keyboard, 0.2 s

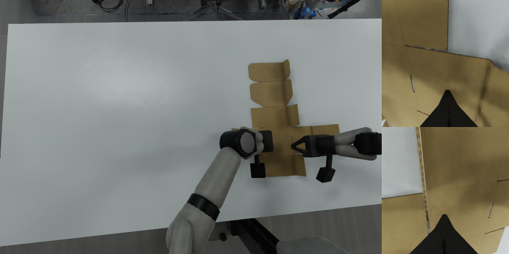R 411 592 9, -32 95 -2, -95 -32 -4, 0. L 273 611 25, 38 93 4, -92 38 -5, 0. Camera 624, 7 99 13, 100 -7 0

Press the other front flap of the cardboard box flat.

R> a10 r2 s8 l1
